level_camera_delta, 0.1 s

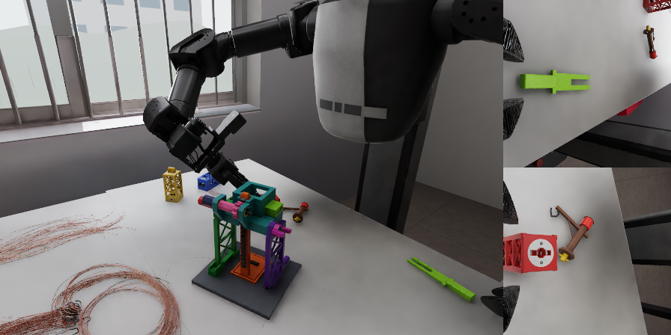R 20 373 709, 67 71 22, 32 -1 -95, 62. L 467 441 431, -38 53 76, 89 0 45, 36. Camera 479, 0 38 93, 100 -1 0

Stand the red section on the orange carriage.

R505505502500500500499 L501499500500500500501
